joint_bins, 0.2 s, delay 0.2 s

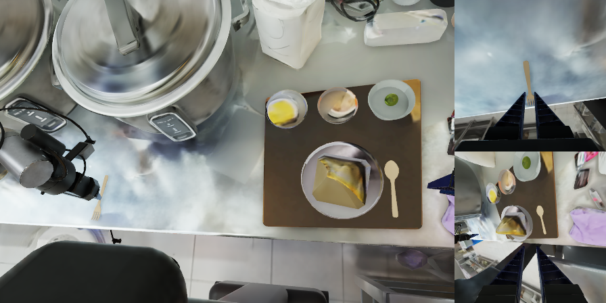R joints 36 -97 -36 -92 -131 79 -87, 278 -414 191, 18 47 -86, -21 -84 -50, 26. L joints -26 84 -35 -111 80 80 67, 261 380 29, -9 2 -100, -19 -98 0, 21. Camera 158 -197 851, 26 24 -93, 6 -97 -23

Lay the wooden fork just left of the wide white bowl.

128 128 128 128 128 128 128 64 128 125 126 130 125 128 127 55
